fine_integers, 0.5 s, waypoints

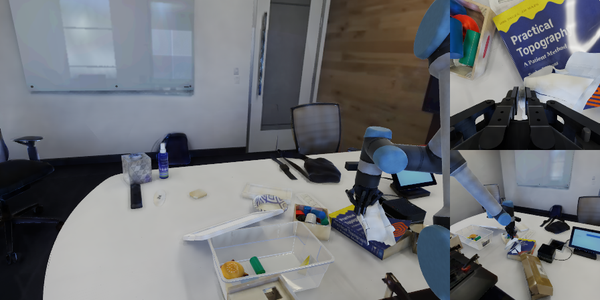R 539 -126 135, 0 0 -100, -21 -98 0, 9. Camera -142 603 661, 90 -28 -34, -29 -96 4
53910,-12576,13511,31226,-3351,57,934

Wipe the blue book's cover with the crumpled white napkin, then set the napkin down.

53867,-12559,13187,31247,-3354,-12,3
